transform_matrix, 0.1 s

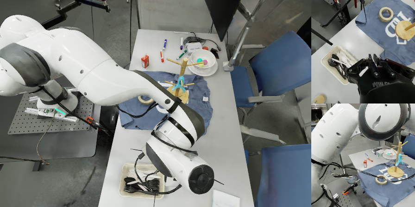R 556 -306 169, -21 37 -91, 81 58 6, 15. Camera 521 -421 856, 3 45 -89, 100 -6 0
matrix: -0.548 0.811 -0.206 0.556 0.723 0.582 0.372 -0.306 0.422 0.055 -0.905 0.169; gripper: 0.015

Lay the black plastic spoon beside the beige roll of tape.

matrix: -0.684 0.698 -0.211 0.528 0.649 0.715 0.262 -0.342 0.334 0.042 -0.942 0.150
